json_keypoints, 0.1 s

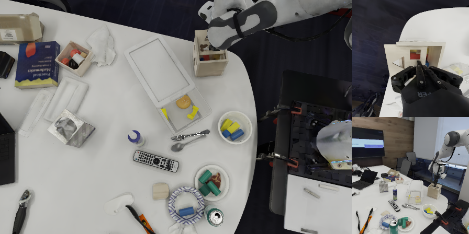R 522 -348 143, 3 -1 -100, -28 96 -2, 0. Camera 569 233 992, 5 -26 -96, -98 -20 0
{"arm": {"points": [518.9, -345.8, 263.2, 525.0, -357.4, 143.5, 519.4, -337.8, 143.0]}}

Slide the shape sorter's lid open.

{"arm": {"points": [531.1, -375.1, 238.3, 534.1, -385.2, 118.3, 528.4, -365.7, 118.2]}}
